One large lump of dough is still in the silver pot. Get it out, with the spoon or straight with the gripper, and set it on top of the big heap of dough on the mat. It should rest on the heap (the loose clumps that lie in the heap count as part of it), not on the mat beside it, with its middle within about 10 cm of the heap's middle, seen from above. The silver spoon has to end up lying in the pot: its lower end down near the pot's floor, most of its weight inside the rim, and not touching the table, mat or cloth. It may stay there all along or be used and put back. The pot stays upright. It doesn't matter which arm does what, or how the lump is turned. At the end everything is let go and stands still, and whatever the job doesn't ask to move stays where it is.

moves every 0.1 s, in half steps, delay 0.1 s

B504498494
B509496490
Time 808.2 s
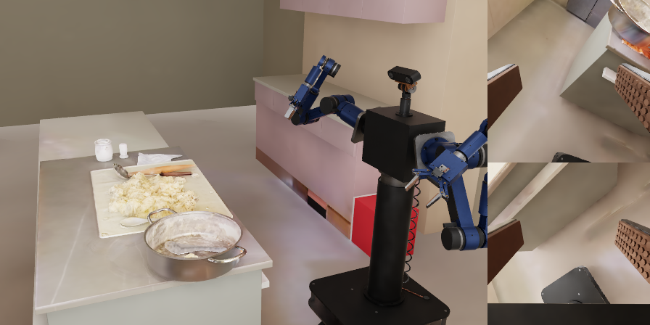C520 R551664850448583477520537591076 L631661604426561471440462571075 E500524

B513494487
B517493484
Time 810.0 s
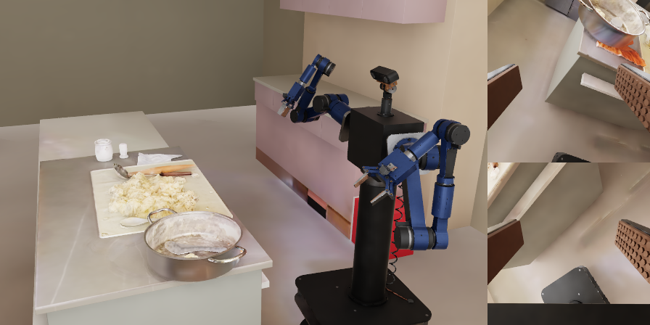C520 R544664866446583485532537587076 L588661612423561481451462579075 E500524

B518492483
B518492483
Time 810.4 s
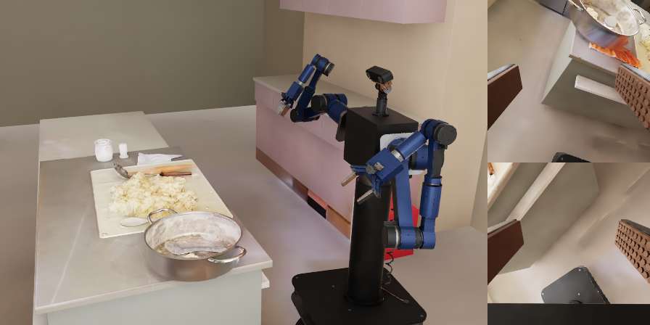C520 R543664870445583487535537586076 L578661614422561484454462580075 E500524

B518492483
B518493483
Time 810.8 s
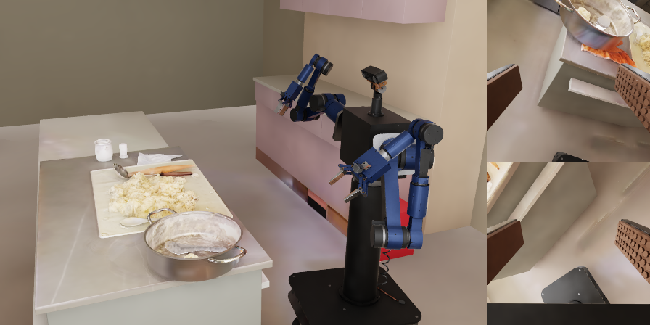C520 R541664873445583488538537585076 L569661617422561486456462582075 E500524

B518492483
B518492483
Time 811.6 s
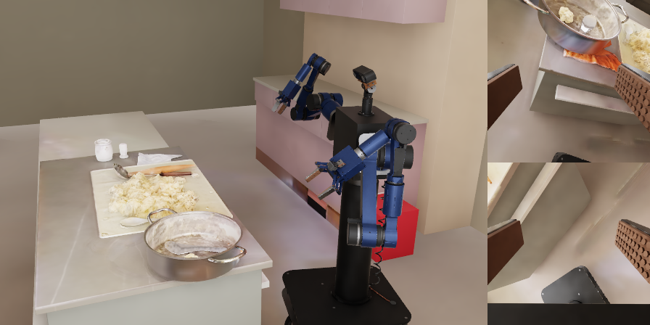C520 R539664881444583492544537582076 L550661623421561491462462584075 E500524

B518492483
B518493483
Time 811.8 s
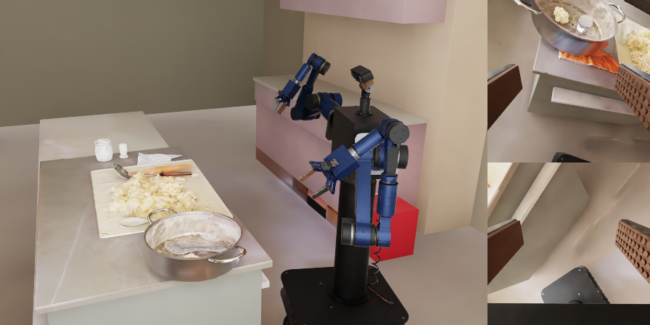C520 R539664883444583493545537581076 L545661625421561493463462585075 E500524

B518493483
B518493483
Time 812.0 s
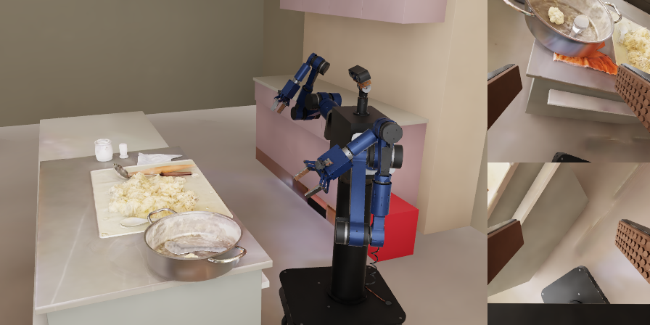C520 R538664885444583494546537580076 L540661627421561494464462585075 E500524

B518492483
B518492483
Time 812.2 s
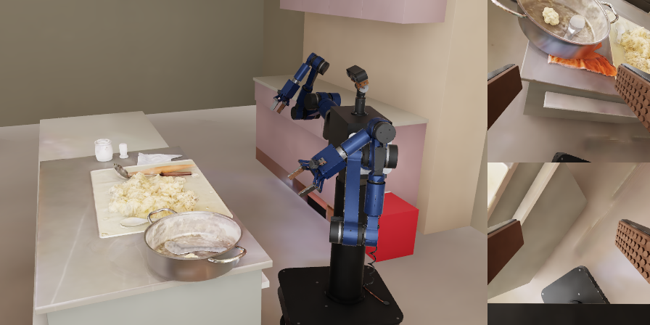C520 R538664887444583495547537580076 L536661629421561495466462586075 E500524

B518492483
B518492483
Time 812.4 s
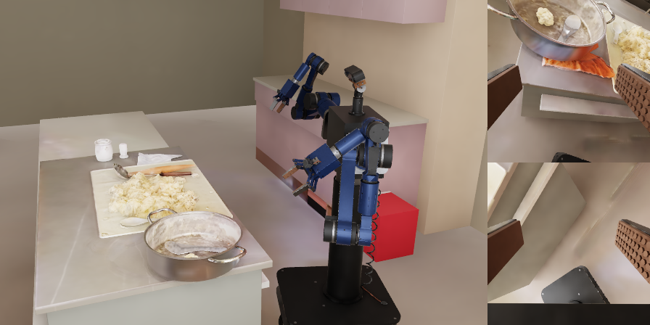C520 R537664889444583496549537579076 L531661631421561496467462587075 E500524

B518492483
B518492483
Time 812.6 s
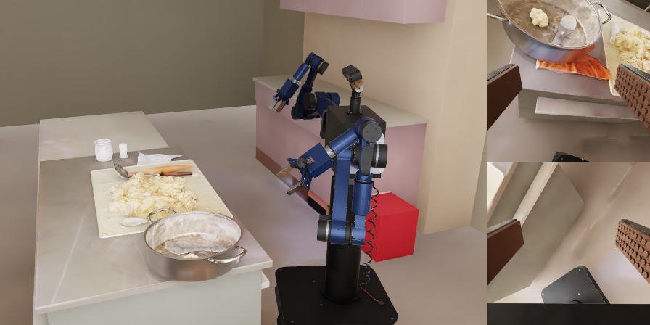C520 R537664891444583496550537578076 L526661633421561498469462587075 E500524

B518493483
B518493483
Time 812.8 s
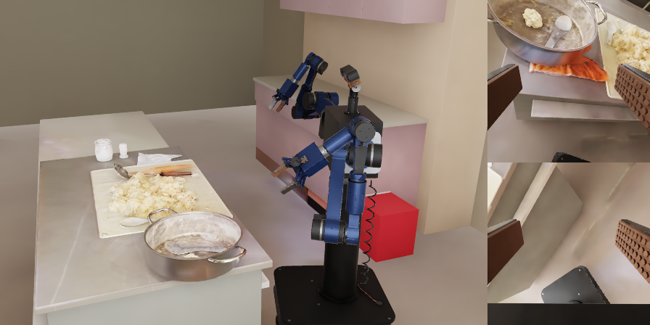C520 R537664893444583497551537577076 L522661635421561499470462588075 E500524

B518493483
B518492483
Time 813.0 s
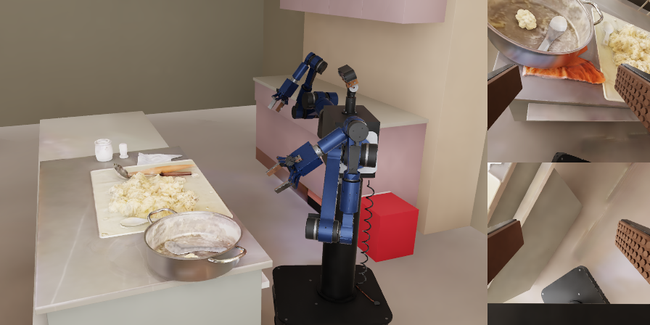C520 R536664895444583499553537576076 L516661638421561501472462588075 E500524

B518492483
B518492483
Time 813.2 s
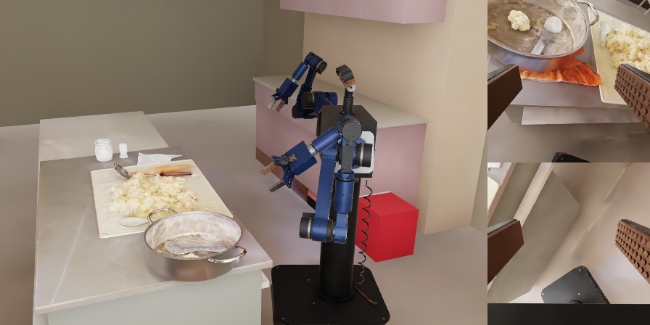C520 R536664897444583499554537576076 L513661640421561502473462589075 E500524

B518492483
B518493483
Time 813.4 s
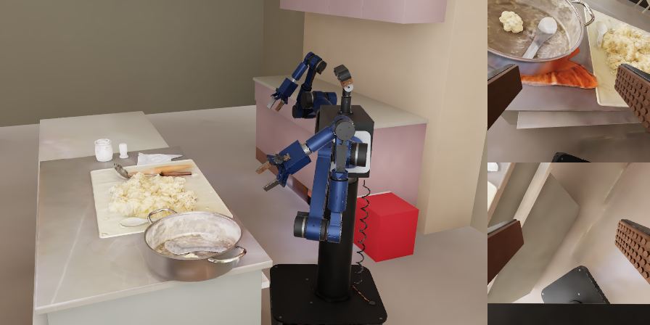C520 R536664899444583500555537575076 L509661642421561503474462589075 E500524

B518493483
B518493483
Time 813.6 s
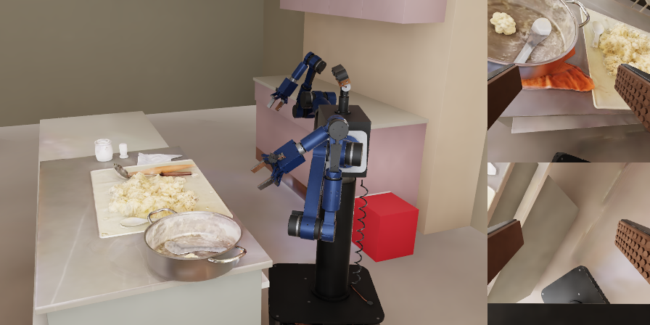C520 R536664901444583501556537574076 L504661645421561504476462589075 E500524

B518493483
B518492483
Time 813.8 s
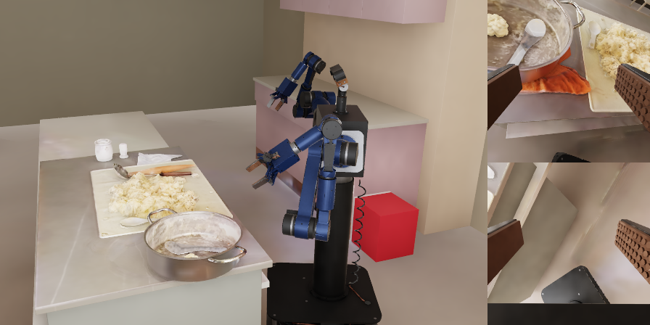C520 R535664903444583502557537573076 L500661647421561505477462590075 E500524

B518492483
B518492483
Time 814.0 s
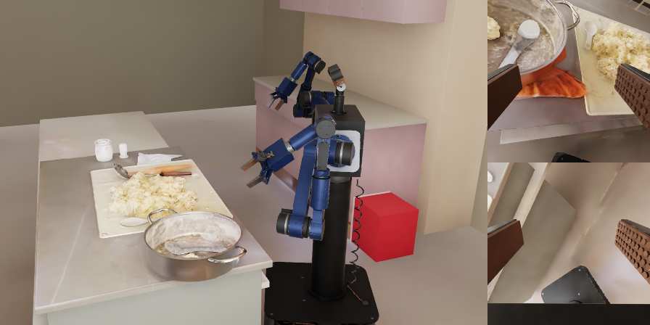C520 R535664905444583503559537572076 L494661651421561507479462590075 E500524

B518492483
B518493483
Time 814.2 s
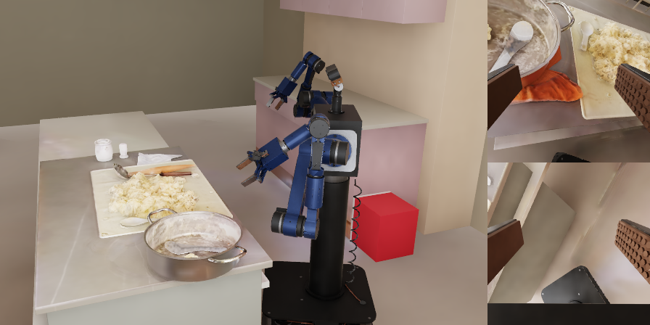C520 R535664907444583504560537571076 L491661653421561508480462590075 E500524

B518493483
B518493483
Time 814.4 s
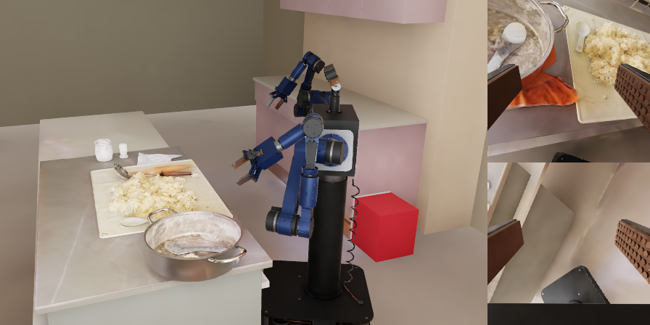C520 R535664909444583505561537570076 L487661656421561509482462591075 E500524

B518493483
B513494488
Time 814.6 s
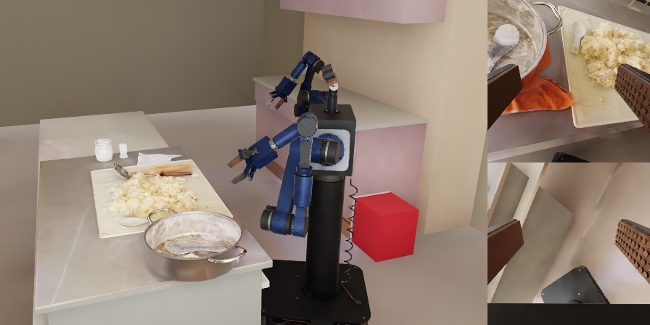C520 R535664911444583506562537569076 L483661658421561511483462591075 E500524

B509496492
hold
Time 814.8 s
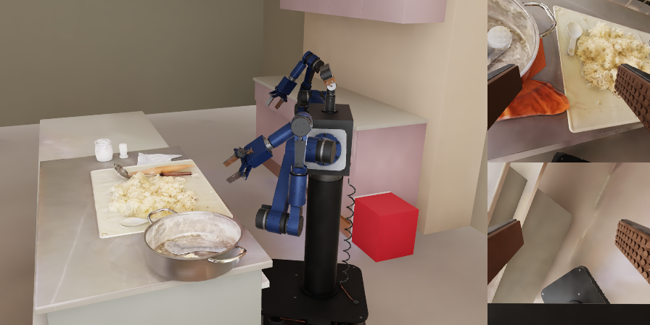C520 R535664912444583506563537568076 L480661660421561512484462591075 E500524

hold
hold
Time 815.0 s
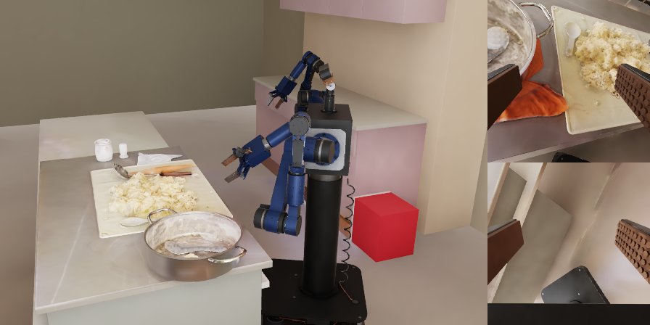C520 R535664913444583506563537568076 L479661661421561512484462591075 E500524

hold
hold
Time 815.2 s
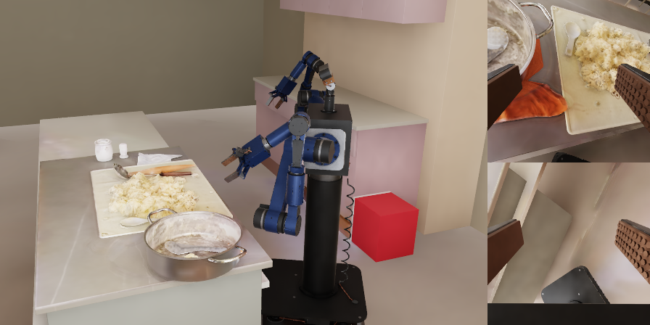C520 R535664913444583506563537568076 L479661661421561512484462591075 E500524

L500502498
L499504490499500496500
L495506480497500492500
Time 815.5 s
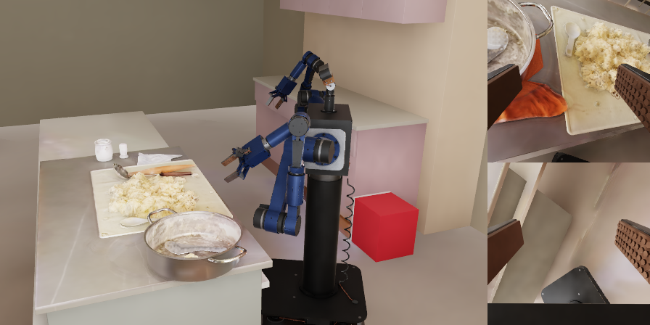C520 R535664913444583506563537568076 L479662660422561512484462591075 E500524

L494512469494502489500
L492514461494502485500
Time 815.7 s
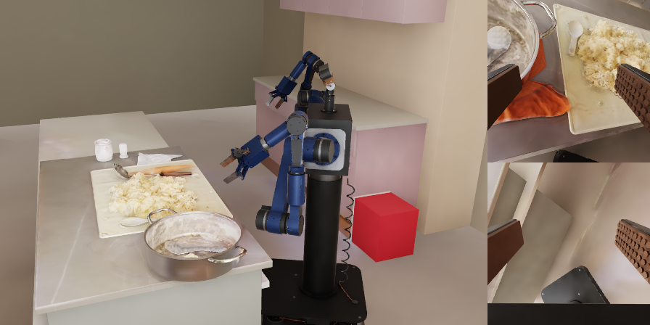C520 R535664913444583506563537568076 L478663657424564512484464592075 E500524

L492516455493500481500
L488520447493500477500
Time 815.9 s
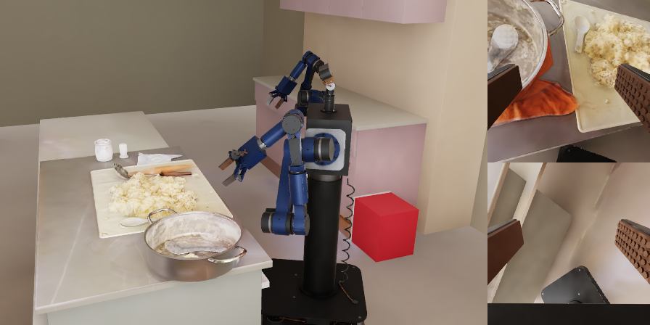C520 R535664913444583506563537568076 L477664653429569510481467593075 E500524

L488522441493500477500
L487524437492498475500
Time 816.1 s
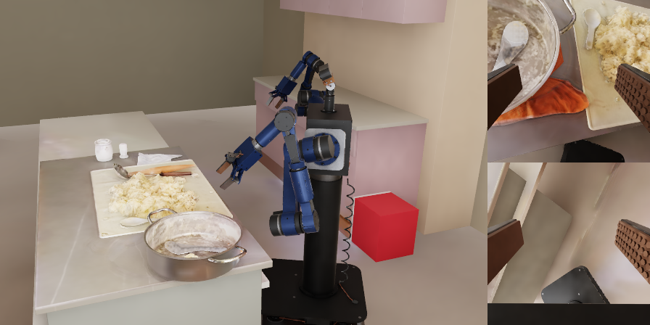C520 R535664913444583506563537568076 L475666645437577508478472594075 E500524

L481524438494496475500
L479528436494496473500
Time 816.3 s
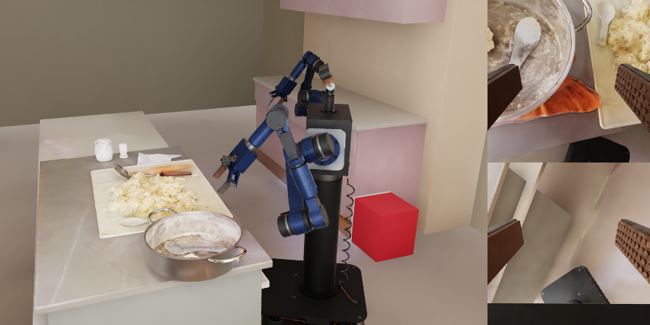C520 R535664913444583507563537568076 L473668640442581507476475594075 E500524

L478532434494496471500
L476534433494494473500
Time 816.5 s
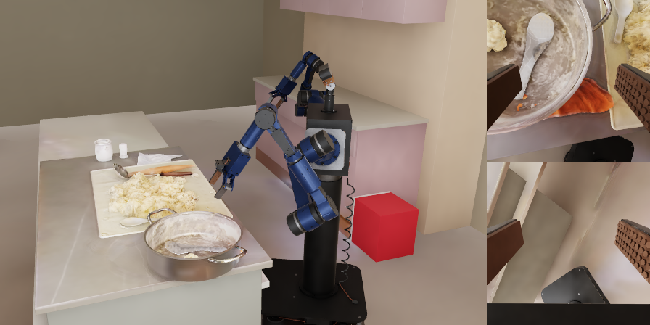C520 R535664913444583507563537568076 L470671634450587505472479594075 E500524

L474536433492492473500
L475542435492492475500
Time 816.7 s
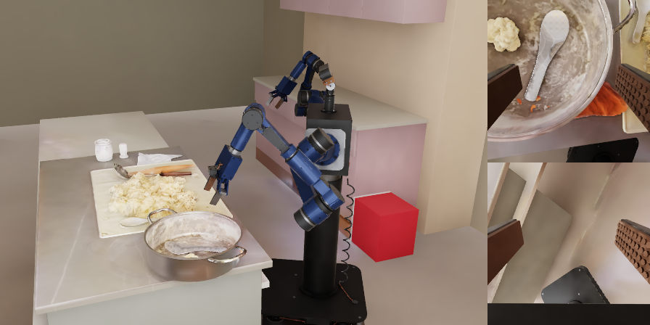C520 R535664913444583506563537568076 L467674627459591501467484593075 E500524

L475548437494492475500
L477548439495490477500
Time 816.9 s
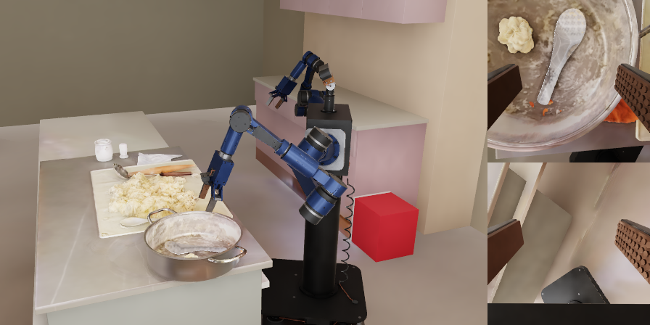C520 R535664913444583506563537568076 L464679620467594499464488592075 E500524

L479548438493490481500
L484550442493492483500
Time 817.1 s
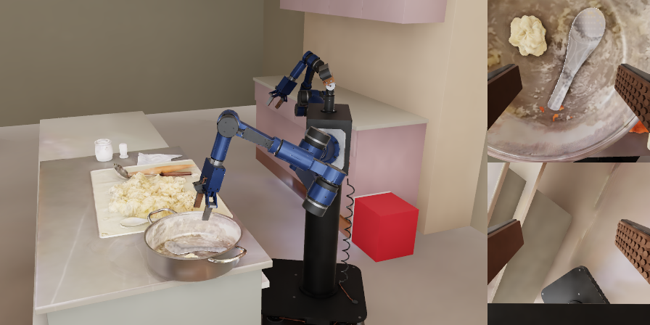C520 R535664913444583506563537568076 L461684614474596496459493591075 E500524

L488548447493492483500
L491544453496492484500
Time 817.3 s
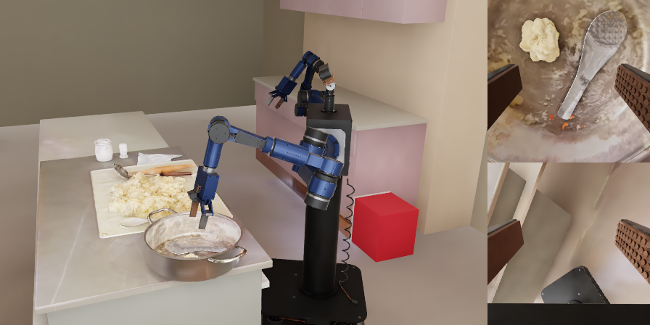C520 R535664913444583506563537568076 L460689608480598493456498590075 E500524

L495534462497496490500
L498526472495496493500
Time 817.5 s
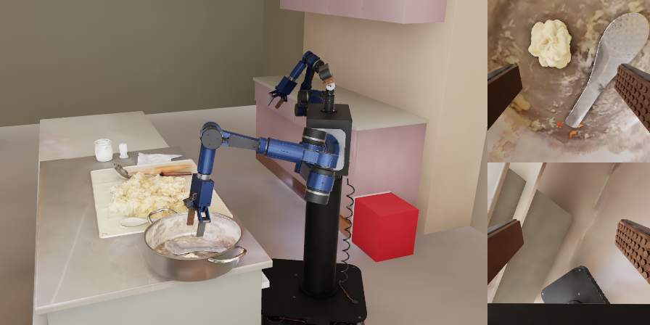C520 R535664913444583507563537568076 L458693604484598491454500589075 E500524

L500516484497498494500
L501504494
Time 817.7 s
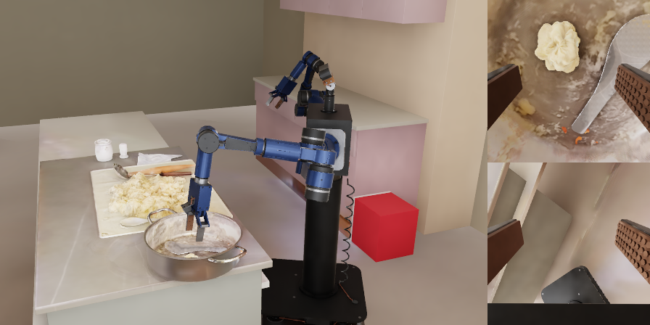C520 R535664913444583507563537568076 L458695602486599490454502589075 E500524

hold
hold
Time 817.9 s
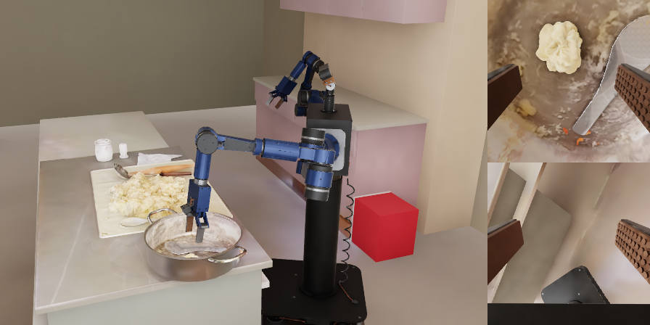C520 R535664913444583507563537568076 L458695602486599490454502589075 E500524

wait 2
L497510492
L494520487500498500500
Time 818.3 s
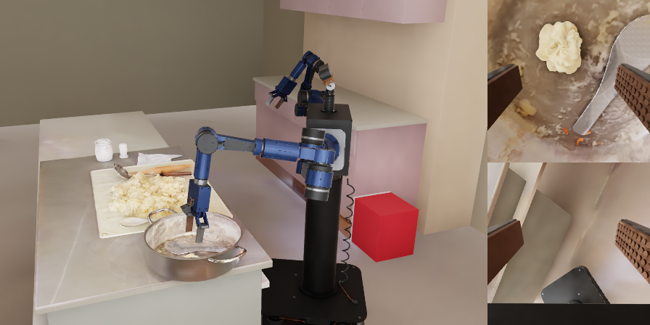C520 R535664913444583507563537568076 L458695601486598490454502589075 E500524

L496524486500496500500
L496524486
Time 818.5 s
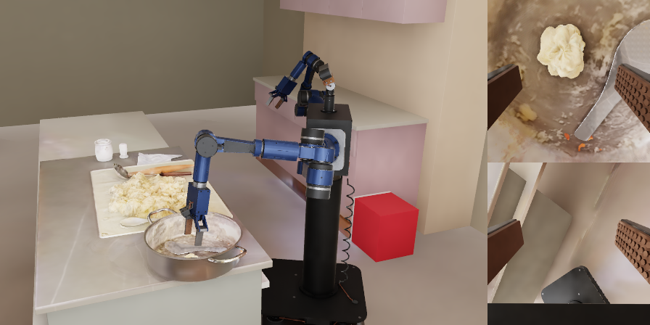C520 R535664913444583507563537568076 L457698600486598490453502588075 E500524

L496518488
L496520488500496500500
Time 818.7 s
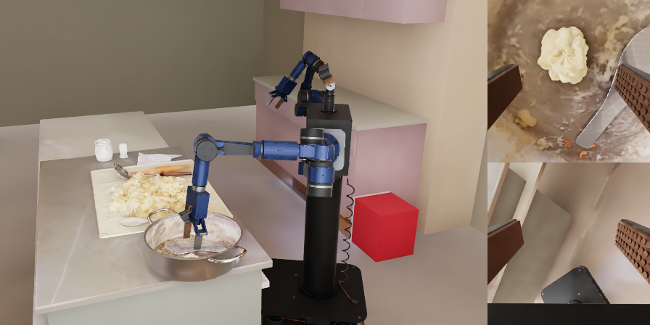C520 R535664913444583507563537568076 L457700599486598490452502588075 E500524

L496524488
L496526488
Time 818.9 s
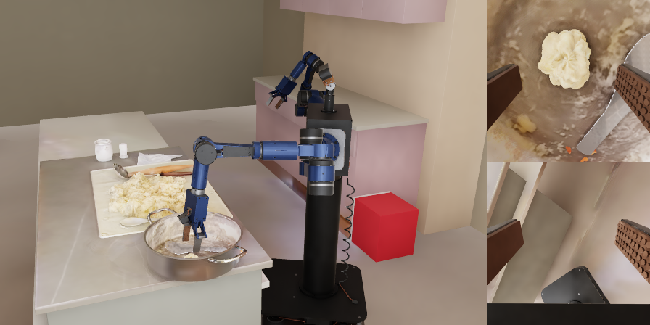C520 R535664913444583507563537568076 L456703598486598490451502587075 E500524

L497522490
L499522494
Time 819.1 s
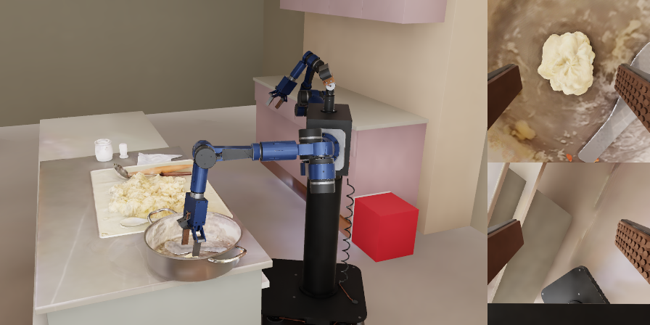C520 R535664913444583507563537568076 L455705597486598490451502587075 E500524

L499526496
L499522496
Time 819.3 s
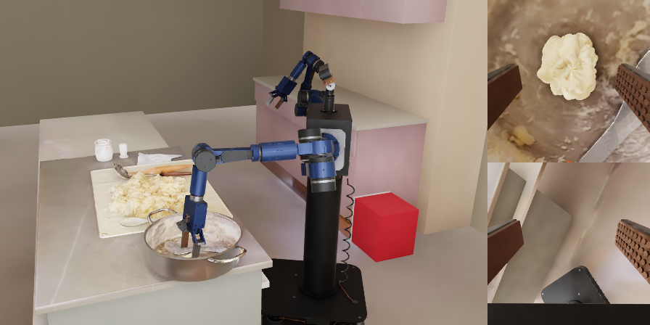C520 R535664913444583507563537568076 L455708596486598490451502587075 E500524

L499522496
L497524496
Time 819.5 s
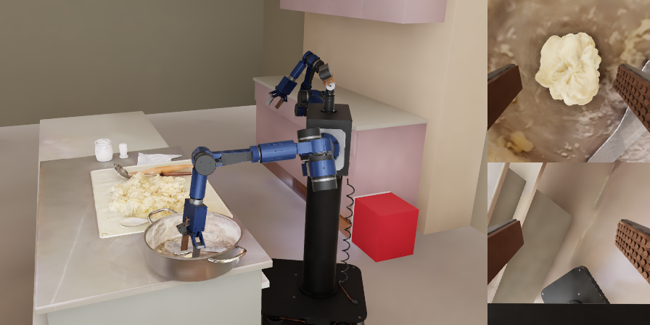C520 R535664913444583507563537568076 L455710596485598490451502587075 E500524

L499522496
L499518496
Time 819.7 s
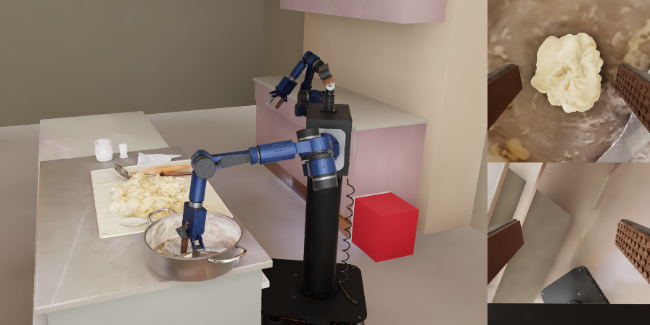C520 R535664913444583507563537568076 L454712596486598490451502587075 E500524

L500510498500498500493
L500502500500498500493
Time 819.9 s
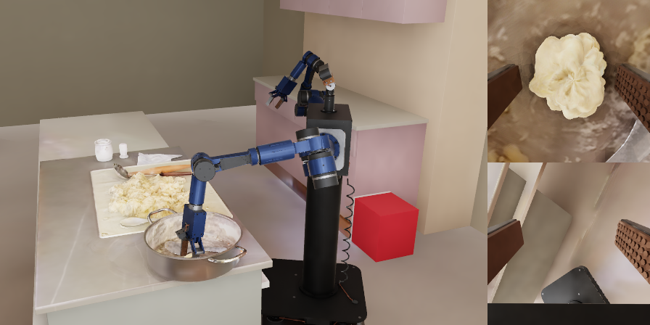C520 R535664913444583507563537568076 L454713595486598490451502587074 E500524

L500500500500500500487
L502500500500500500487
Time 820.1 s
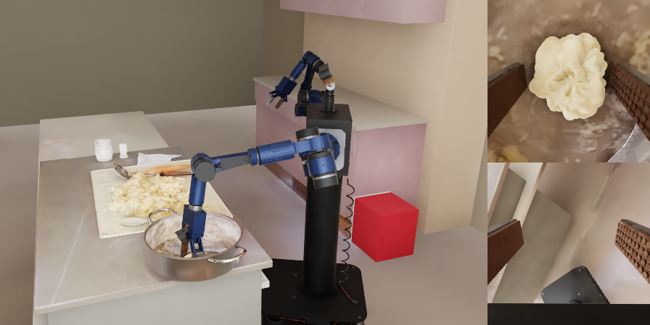C520 R535664913444583507563537568076 L454713595486598490450502587066 E500524

L502500500500500500487
L500500500500500500487
